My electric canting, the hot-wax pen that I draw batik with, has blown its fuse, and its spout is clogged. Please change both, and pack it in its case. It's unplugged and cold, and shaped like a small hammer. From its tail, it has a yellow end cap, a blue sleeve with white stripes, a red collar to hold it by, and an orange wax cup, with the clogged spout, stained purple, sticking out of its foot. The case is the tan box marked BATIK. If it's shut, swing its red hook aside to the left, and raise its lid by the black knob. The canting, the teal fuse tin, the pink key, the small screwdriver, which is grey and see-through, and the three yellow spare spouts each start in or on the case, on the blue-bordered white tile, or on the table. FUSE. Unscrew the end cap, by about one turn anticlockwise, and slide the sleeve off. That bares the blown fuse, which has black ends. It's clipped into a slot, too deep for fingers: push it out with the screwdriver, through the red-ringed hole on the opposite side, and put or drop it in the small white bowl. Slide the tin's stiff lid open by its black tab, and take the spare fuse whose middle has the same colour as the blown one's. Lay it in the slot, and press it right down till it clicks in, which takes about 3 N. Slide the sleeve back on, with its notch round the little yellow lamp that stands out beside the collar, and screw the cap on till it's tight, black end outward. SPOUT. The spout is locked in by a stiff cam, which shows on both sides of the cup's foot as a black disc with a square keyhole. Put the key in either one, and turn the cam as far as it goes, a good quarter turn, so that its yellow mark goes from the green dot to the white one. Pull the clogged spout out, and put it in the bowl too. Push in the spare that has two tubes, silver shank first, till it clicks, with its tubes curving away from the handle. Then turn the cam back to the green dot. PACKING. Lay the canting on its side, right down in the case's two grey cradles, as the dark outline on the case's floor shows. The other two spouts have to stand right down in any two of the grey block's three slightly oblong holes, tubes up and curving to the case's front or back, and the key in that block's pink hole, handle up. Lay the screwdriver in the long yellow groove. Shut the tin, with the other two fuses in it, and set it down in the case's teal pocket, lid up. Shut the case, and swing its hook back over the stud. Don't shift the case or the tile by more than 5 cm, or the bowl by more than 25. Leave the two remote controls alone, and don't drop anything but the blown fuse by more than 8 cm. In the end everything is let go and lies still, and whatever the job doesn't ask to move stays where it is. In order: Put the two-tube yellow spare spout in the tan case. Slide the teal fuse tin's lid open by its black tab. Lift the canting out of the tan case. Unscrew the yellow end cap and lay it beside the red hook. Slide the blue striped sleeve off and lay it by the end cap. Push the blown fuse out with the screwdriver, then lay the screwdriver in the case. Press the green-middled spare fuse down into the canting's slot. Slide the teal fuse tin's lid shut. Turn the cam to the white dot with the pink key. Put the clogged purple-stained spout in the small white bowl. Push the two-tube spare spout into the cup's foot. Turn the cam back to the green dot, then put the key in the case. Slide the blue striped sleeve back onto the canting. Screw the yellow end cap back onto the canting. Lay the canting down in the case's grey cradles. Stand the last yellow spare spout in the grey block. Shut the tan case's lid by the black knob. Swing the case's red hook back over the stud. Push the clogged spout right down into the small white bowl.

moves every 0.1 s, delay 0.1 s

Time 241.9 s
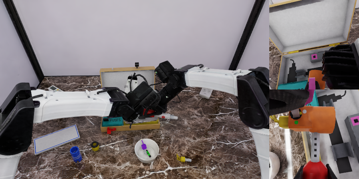C541 R512647381440580497515515598030 L494630384495557582599512497007

L501498500
L501498500
L501498500
L501498499
L501498499
L501498500
L501498499
L501498500
L501498500
L501498500
L501498500
L501498500
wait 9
L501500499501507499500
L502500499501514498500
L502501498501520497500
L504502499502524498500
R502501503 L506503501503525498500
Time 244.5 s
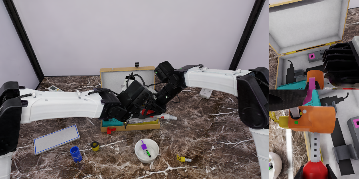C541 R510646380439579496513516598030 L493629383509558581598507484007

R503502504 L508504502504526498500
R504502504 L508504501504527498500
R504502503 L508504501504528498500
R503502503 L507504500504528498500
